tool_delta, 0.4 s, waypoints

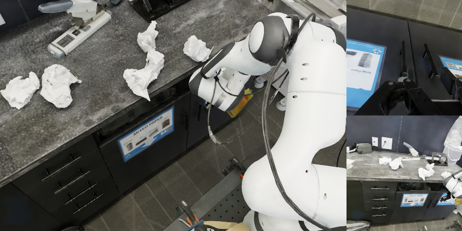R 156 1138 754, -22 96 17, -65 -2 -76, 45. Camera 942, 0 85 53, 100 0 0

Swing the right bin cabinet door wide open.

R468469609503489503499
